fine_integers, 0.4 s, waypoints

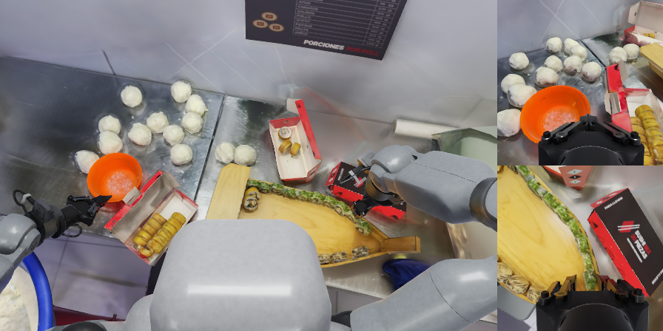R 359 -337 159, 3 1 -100, 57 -83 1, 35. L 409 345 146, 61 -46 -64, -60 -80 0, 0. Camera -22 -46 1253, 43 1 -90, 0 -100 -1
35917,-33725,15860,-29973,-9282,-560,3463,40867,34506,14582,24923,-8316,11586,0

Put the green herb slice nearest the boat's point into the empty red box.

33841,-36929,14648,-29428,-10994,12,3584,40867,34504,14596,24929,-8316,11583,0
